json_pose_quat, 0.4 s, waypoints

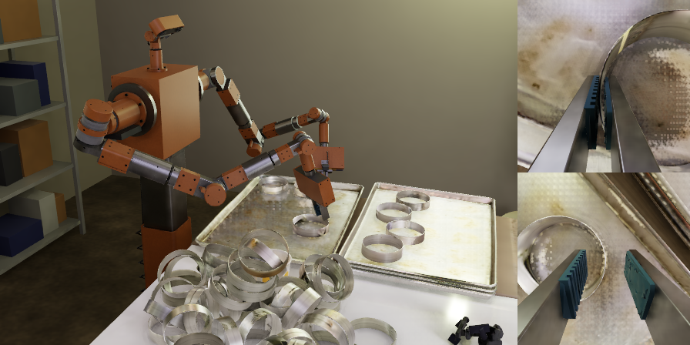R 558 67 83, 22 23 -95, 73 -68 0, 32. L 475 447 28, 17 -49 -85, -94 -34 1, 4. Camera 948 -1611 853, -32 88 -34, 94 34 0
{"right": {"position": [0.558, 0.067, 0.083], "rotation": [0.064, -0.905, -0.395, -0.147], "gripper": 0.032}, "left": {"position": [0.475, 0.447, 0.028], "rotation": [0.158, 0.787, -0.554, 0.219], "gripper": 0.004}}

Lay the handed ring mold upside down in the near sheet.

{"right": {"position": [0.556, 0.065, 0.078], "rotation": [0.063, -0.906, -0.394, -0.143]}, "left": {"position": [0.482, 0.437, 0.093], "rotation": [0.156, 0.787, -0.554, 0.224], "gripper": 0.000}}
